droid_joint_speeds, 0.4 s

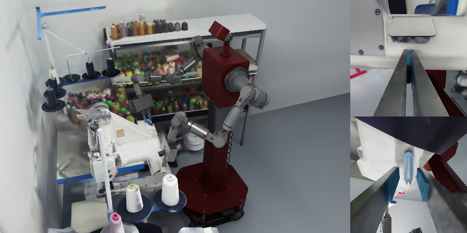R joints 158 -107 96 36 14 -106 -93, 451 -185 202, -14 41 -90, -94 -33 0, 29. L joints -118 -87 134 -89 -12 97 -40, 479 252 176, 23 -1 -97, -8 -100 -1, 0. Camera 891 1528 1433, -29 -77 -56, -94 35 0

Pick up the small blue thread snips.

[0.00, 0.05, -0.11, -0.08, 0.14, 0.06, 0.02, 1.00, -0.11, -0.02, -0.02, 0.15, 0.01, -0.16, 0.04, 1.00]
